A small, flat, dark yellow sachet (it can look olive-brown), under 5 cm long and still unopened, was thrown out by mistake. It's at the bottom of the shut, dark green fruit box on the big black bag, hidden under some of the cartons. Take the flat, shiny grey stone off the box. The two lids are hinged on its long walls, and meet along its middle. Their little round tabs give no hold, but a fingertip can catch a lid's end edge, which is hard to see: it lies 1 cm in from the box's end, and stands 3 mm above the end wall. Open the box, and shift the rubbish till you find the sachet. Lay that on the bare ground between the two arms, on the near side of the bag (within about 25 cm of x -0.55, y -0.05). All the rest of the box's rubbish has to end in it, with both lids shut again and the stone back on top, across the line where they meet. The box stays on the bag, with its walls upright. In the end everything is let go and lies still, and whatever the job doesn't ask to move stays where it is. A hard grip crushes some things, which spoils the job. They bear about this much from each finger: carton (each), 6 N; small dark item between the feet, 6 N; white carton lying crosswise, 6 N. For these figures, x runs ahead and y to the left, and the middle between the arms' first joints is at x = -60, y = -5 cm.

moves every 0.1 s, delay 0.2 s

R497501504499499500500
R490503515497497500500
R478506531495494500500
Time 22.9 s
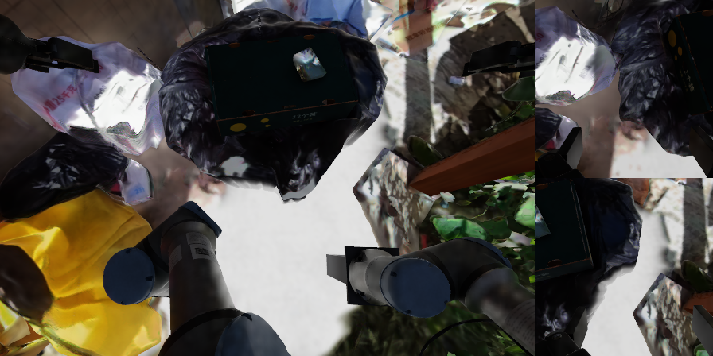C574 R594590326502589546600500495088 L412591332502589545600499496088

R466511547492491499500
R455519559490488499500
R445529568488486499500
R437540572487485500500
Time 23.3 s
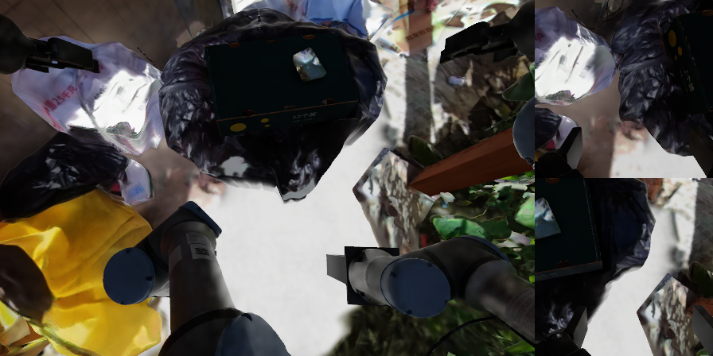C574 R584594341499593538600499505088 L412591332502589545600499496088

R431551574486485500500
R430560571486485500500
R429568565487485500500
R433572556487486500500
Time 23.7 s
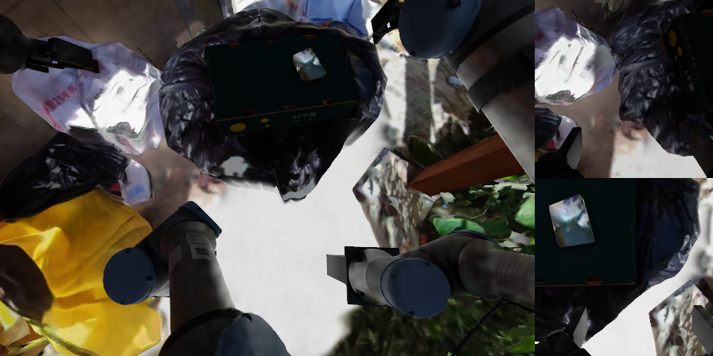C574 R559612367494598520597501524088 L412591332502589545600499496088

R439572546489487500500
R449564536490489500500
R461552524493492501500
R475533514495495501500
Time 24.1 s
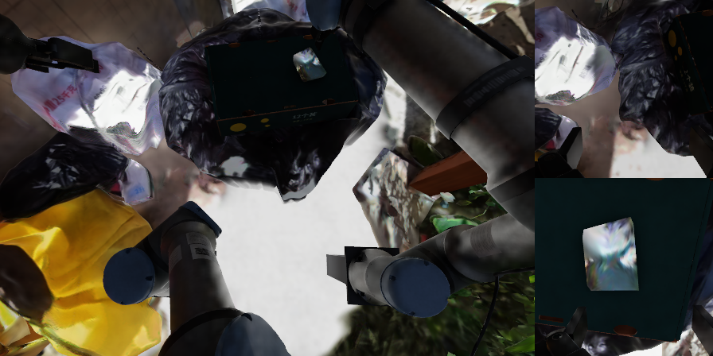C574 R537638385492600505592506540088 L412591332502589545600499496088

R489515506
R496503502
hold
hold
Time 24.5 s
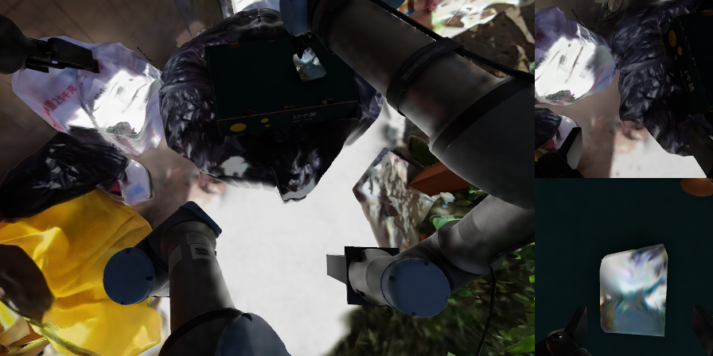C574 R531646388491600500590508543088 L412591332502589545600499496088

hold
R497515501
R494543500
R493556498
R496537497
R499512498
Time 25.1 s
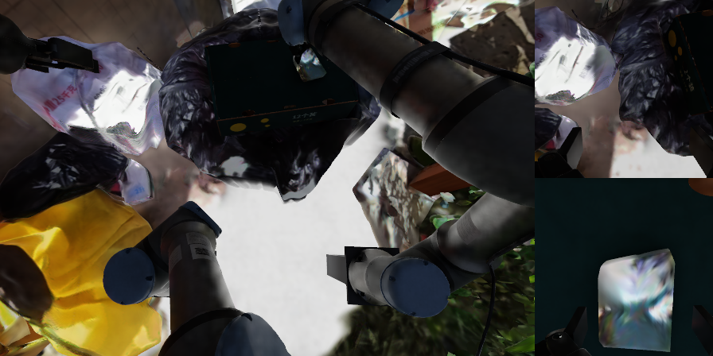C574 R529658388491600500590508543088 L412591332502589545600499496088

hold
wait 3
R500499500500500499491
R500497500501500499491
R500495500501500499466
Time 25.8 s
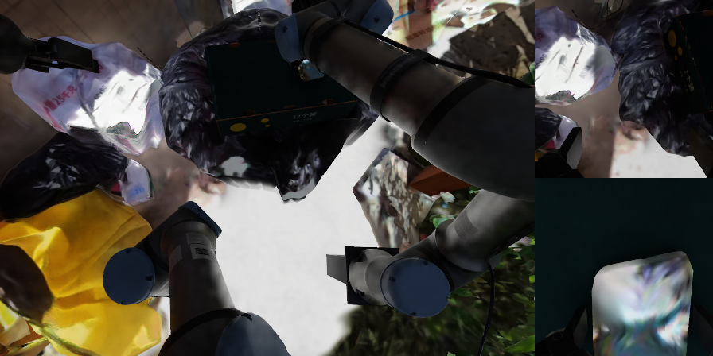C574 R529661388491600500590508543082 L412591332502589545600499496088

R500494501501500500474
R500497500500500500460
R499497501500500501460
R499497501500500501460
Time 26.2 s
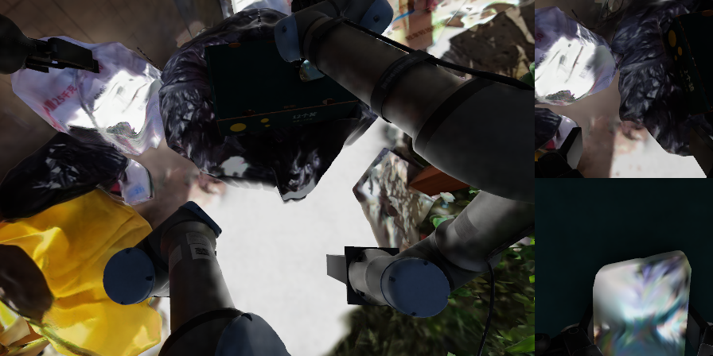C574 R529660387492600500590507543073 L412591332502589545600499496088

R500497501500500501460
R501499501
hold
hold
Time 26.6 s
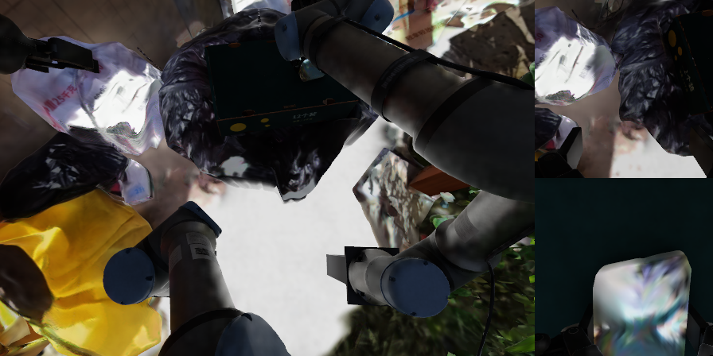C574 R529659387491600500590508543073 L412591332502589545600499496088

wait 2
R506486501
R513473502
R527461504
R535459505
R543456507
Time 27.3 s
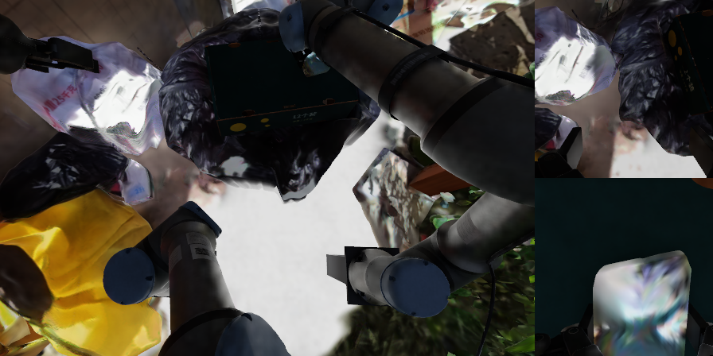C574 R533651388491600500590508543073 L412591332502589545600499496088

R544456507
R529472505
R512489502
hold
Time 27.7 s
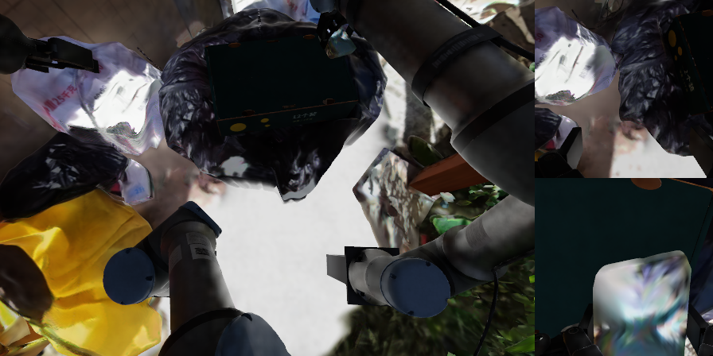C574 R548636391491600500590508543073 L412591332502589545600499496088

hold
R527505506
R587514515
R643522517
R606517510
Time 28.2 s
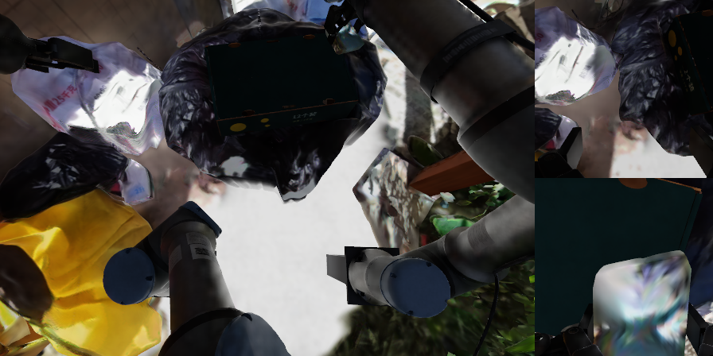C574 R558638393491600500590508544073 L412591332502589545600499496088

R571512502
R526505500
R522504499
hold
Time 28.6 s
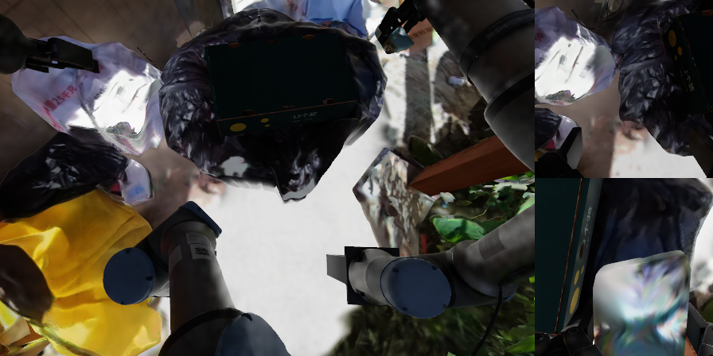C574 R592643396491600500590508543073 L412591332502589545600499496088

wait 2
L501502503
L503507510498499498500
L507516522495498495500
L513526533492497493500
L521536543490496492500
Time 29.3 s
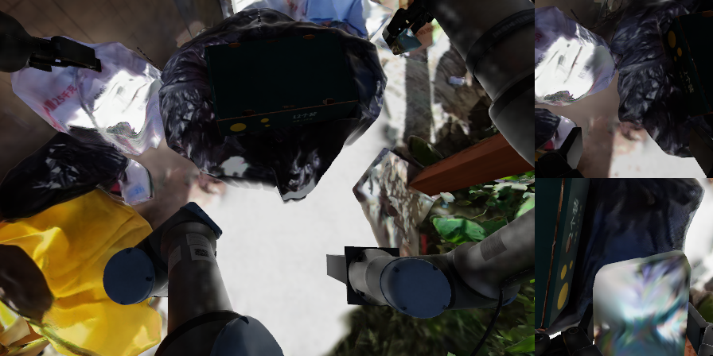C574 R592643396491600500590508543073 L413594335504590543600496497088

L531546549488496493500
L542555553487495494500
L554563552486495496500
L564570547486494497500
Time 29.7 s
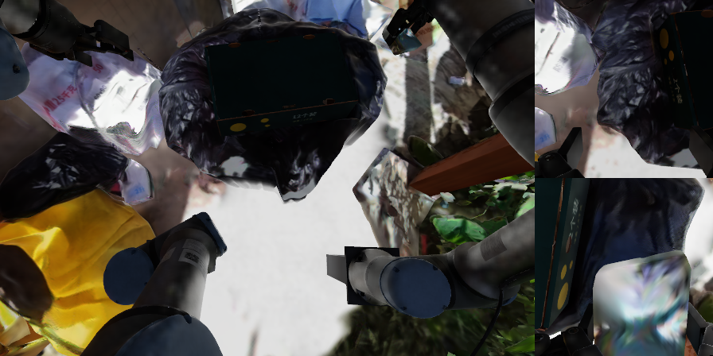C574 R592643396491600500590508543073 L423610353511595531599487504088

L571573540487494499500
L573574530488494501500
L570569521490495503500
L562561512492496503500
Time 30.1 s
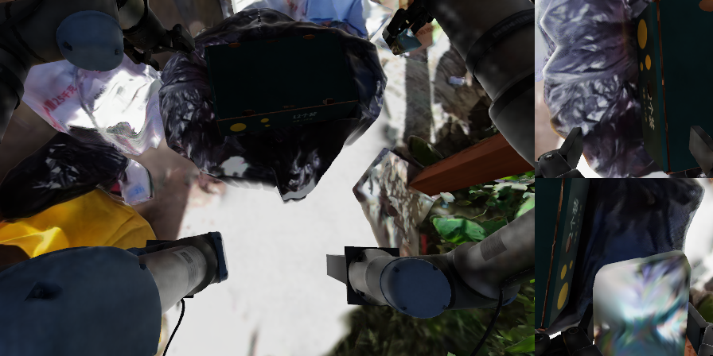C574 R592643396491600500590508543073 L447636368512598515598486514088

L549547506494497503500
L531530502496498502500
L514513501
L503503501
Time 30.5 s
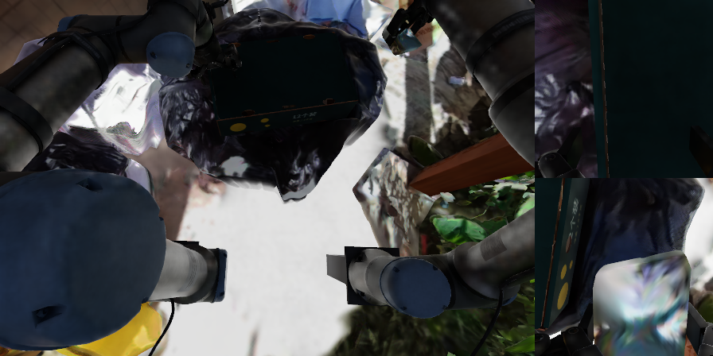C574 R592643396491600500590508543073 L466655371508600506598491519088

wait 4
L500501500
L500502500
L500503500
L500504499
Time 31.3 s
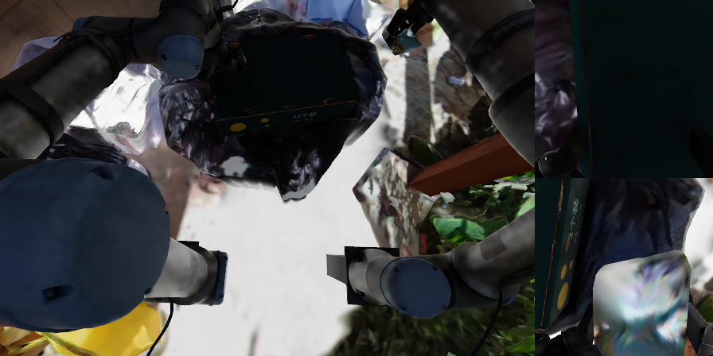C574 R592643396491600500590508543073 L467655372507600506598492519088

L500504499
L500503499
L500503500
L500503500
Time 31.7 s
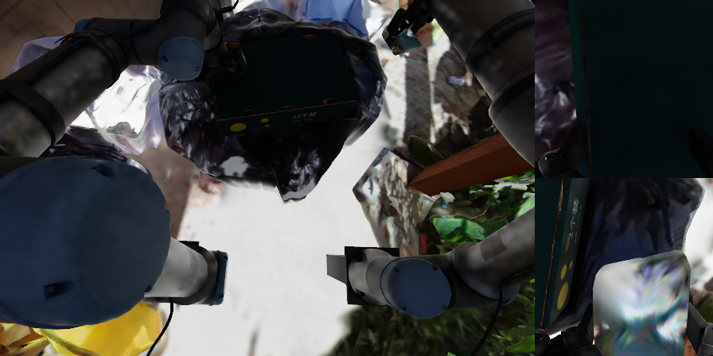C574 R592643396491600500590508543073 L467656372507600506598492519088

L500504499
L500504499
L500504499
L500504500
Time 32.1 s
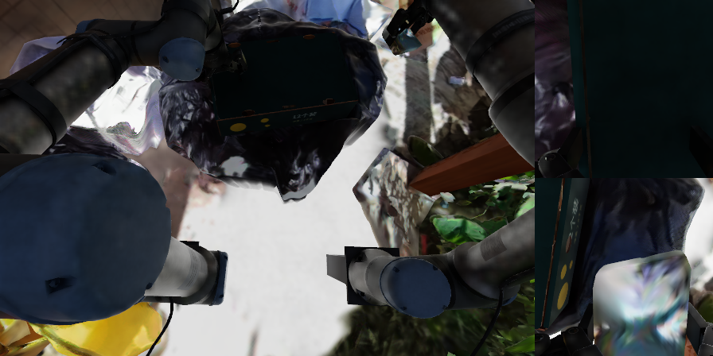C574 R592643396491600500590508543073 L467657372507600506598492519088

L500504499500500499500
L500504499
L500500500
L500500500
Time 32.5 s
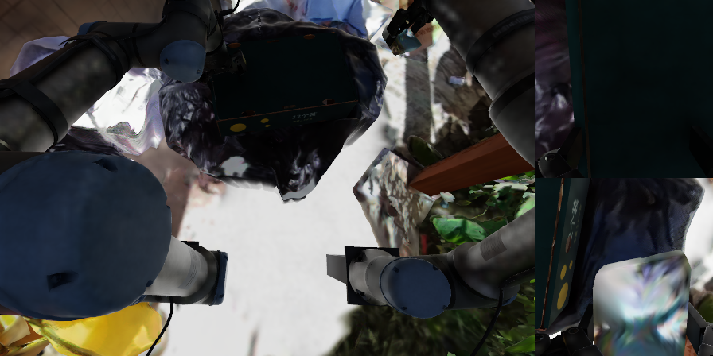C574 R592643396491600500590508543073 L467659372508599507598491519088

hold
hold
L501501499
L502502500
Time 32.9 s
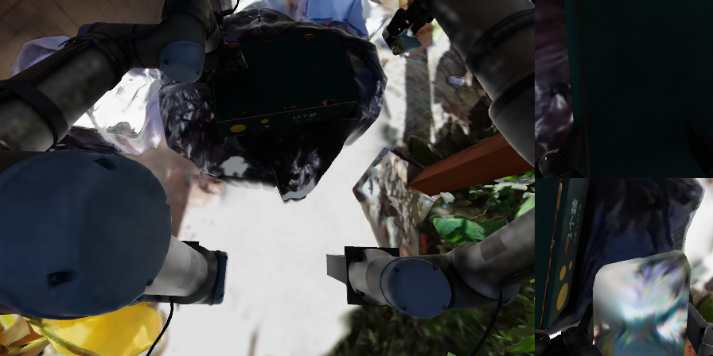C574 R592643396491600500590508543073 L467659372508599507598491519088

L503502500
L504503500
L504501500
L503501500
L503501500
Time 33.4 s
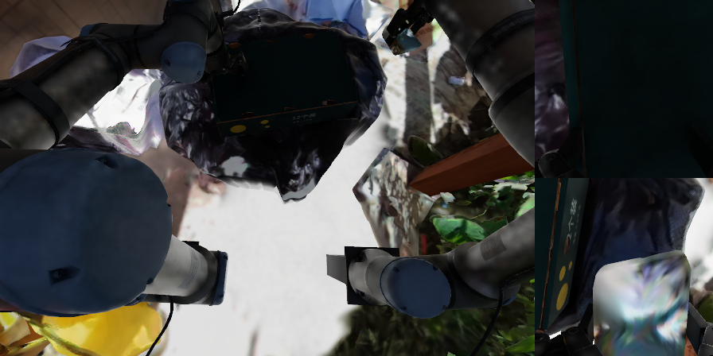C574 R592643396491600500590508543073 L468659372508599507598491519088

L504501501
L504501501
L503500500
L502499500
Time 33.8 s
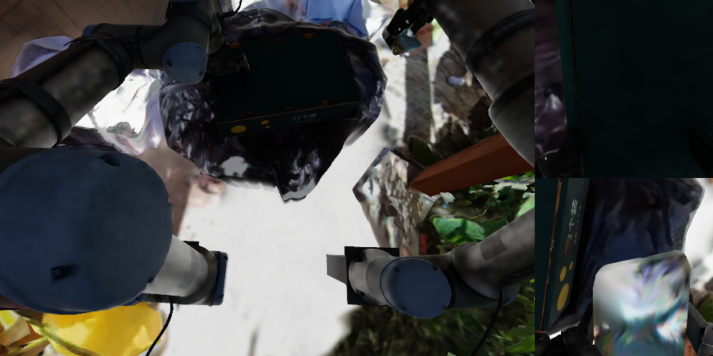C574 R592643396491600500590508543073 L469660372508599506598491519088

L502499500
L502499500
L500500500
hold
L499500500
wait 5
L501499500
L502500500
L502498500
L503497500
L503493500501501501500
L503491500503501501500
L503488500506501501500
L503487500508501501500
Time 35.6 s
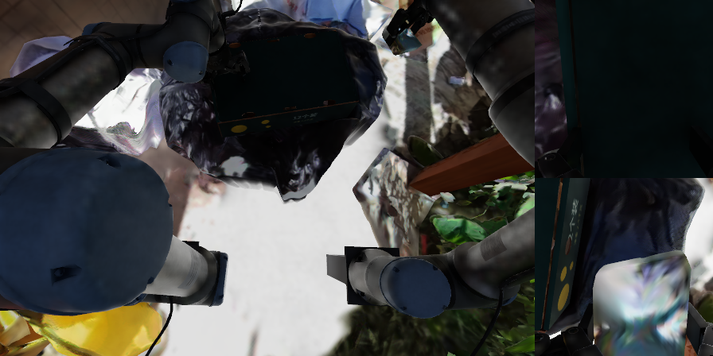C574 R592643396491600500590508543073 L469658372507599507598492518088

L504485499509501502500
L504484498509501502500
L505483497510501502500
L504483497510501502500
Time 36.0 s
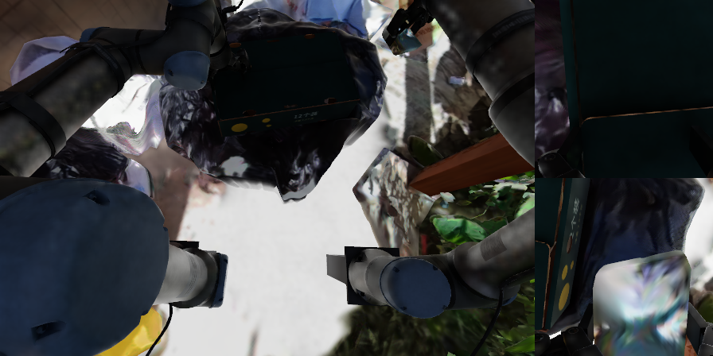C574 R592643396491600500590508543073 L470653372505598518598492516088

L501488497506501499500
L497493498502501496500
L495497499499501495500
L495497500499501496500
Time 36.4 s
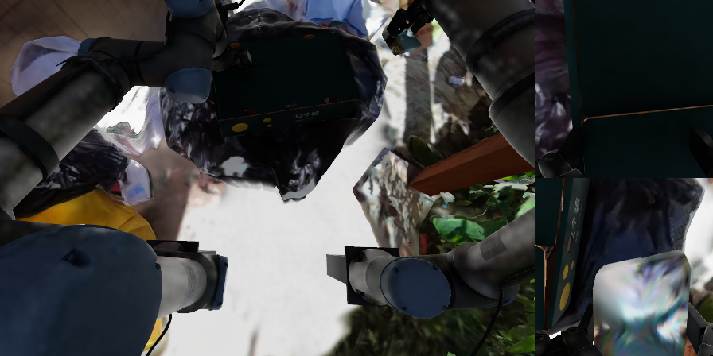C574 R592643396491600500590508543073 L470649371506596526598490514088

L496498500499500496500
L496497500500500496500
L497499499
L497498500500502493500
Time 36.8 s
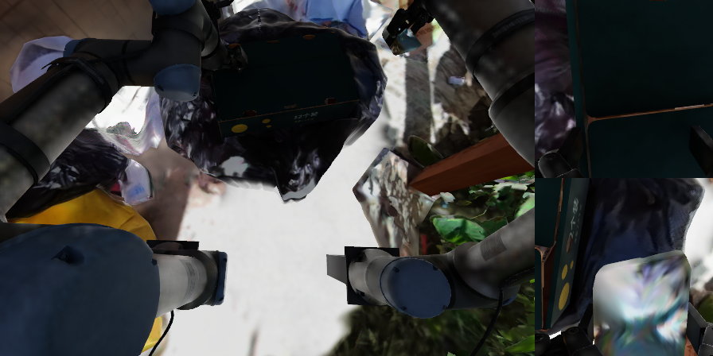C574 R592643396491600500590508543073 L469648371512596525598484514088

L497497502500503487500
L496496503500504482500
L497496503500503482500
L497496503500503482500
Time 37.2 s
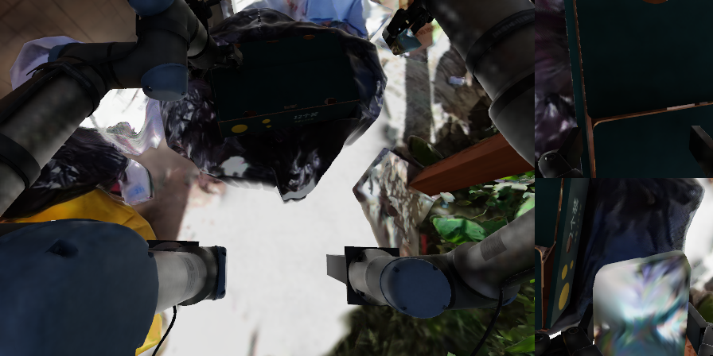C574 R592643396491600500590508543073 L467647372529593525594468510088

L497496503500503482500
L497497501500502488500
L499500500500501495500
hold
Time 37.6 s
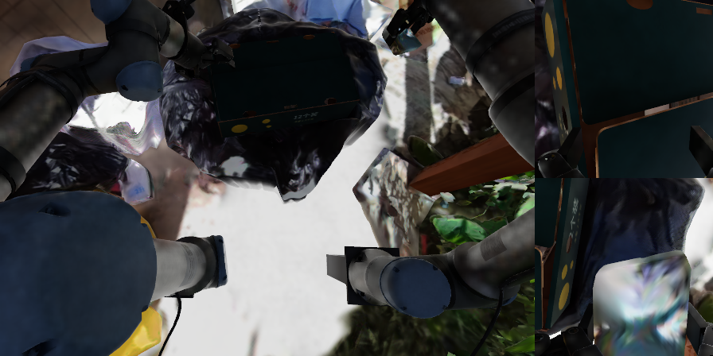C574 R592643396491600500590508543073 L466645372546585524587451507088

hold
hold
L501506498499500500500
L503511495498499500500
L503513495497498500500
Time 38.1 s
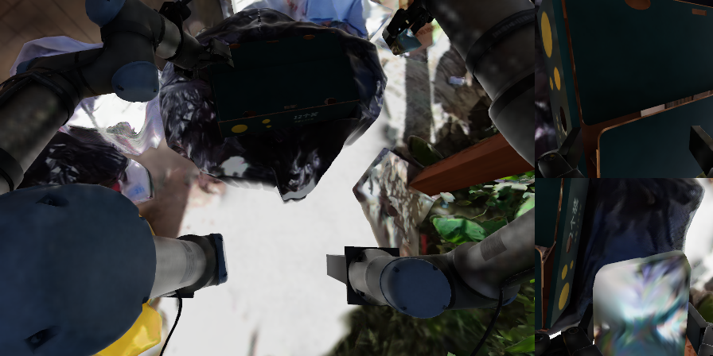C574 R592643396491600500590508543073 L467646372546585524587451507088

L505509497
L506506500
L510504501
L512503502
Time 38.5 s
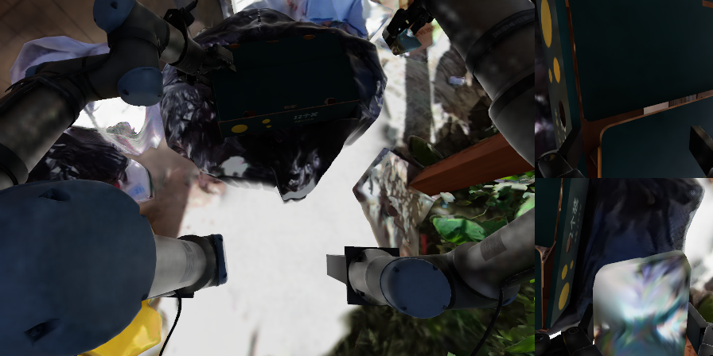C574 R592643396491600500590508543073 L468649371546586522587451510088

L509501501
L504499501
L502487499
L503475497
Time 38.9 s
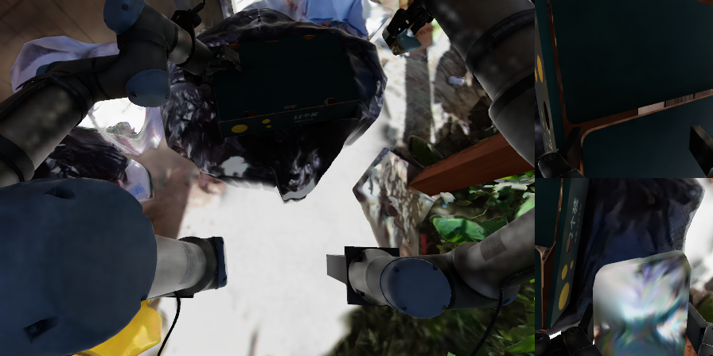C574 R592643396491600500590508543073 L471650371546586522587451510088

L505466492
L505466488
L507466481
L508466477
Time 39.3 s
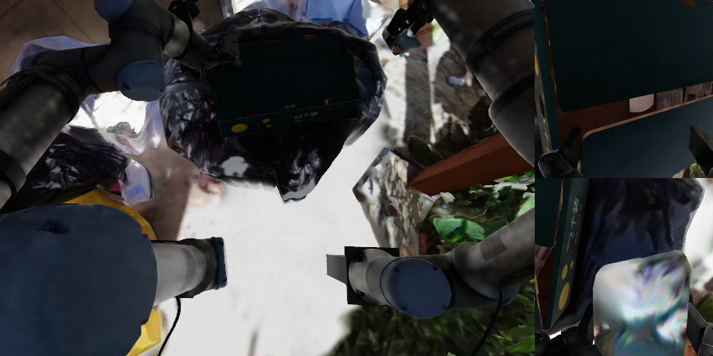C574 R592643396491600500590508543073 L473640369546586522587451510088

L509469472
L509473469
L507483473
L505490480
